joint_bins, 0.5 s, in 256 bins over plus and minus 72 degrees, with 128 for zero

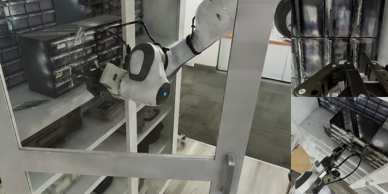R joints 19 36 -3 -90 -149 145 66, 847 204 46, 100 -3 -8, -8 0 -100, 21. Camera 166 807 412, 50 -74 -45, -83 -56 0

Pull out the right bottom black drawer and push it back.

127 126 122 125 123 129 135 58
